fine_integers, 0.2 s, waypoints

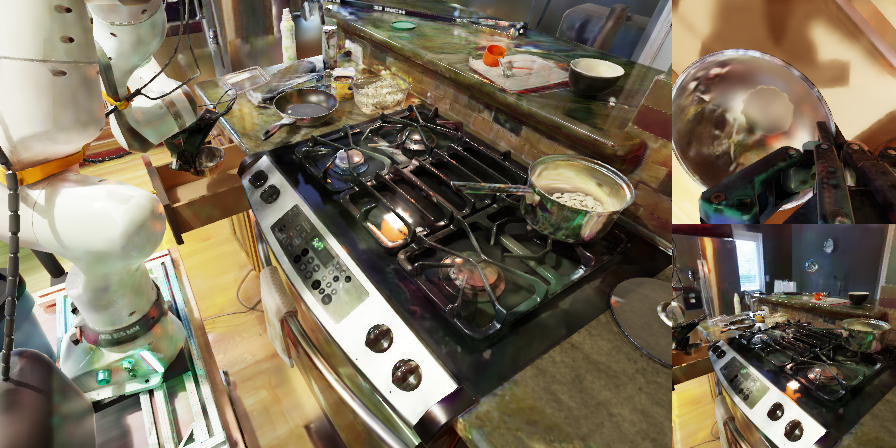R 208 493 147, 16 16 -97, -66 -72 -22, 4. Camera 128 -516 802, 35 65 -68, 88 -47 0
20782,49324,14724,-27292,10716,-1370,390

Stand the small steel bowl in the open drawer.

20435,50294,8783,-27221,10598,-999,0
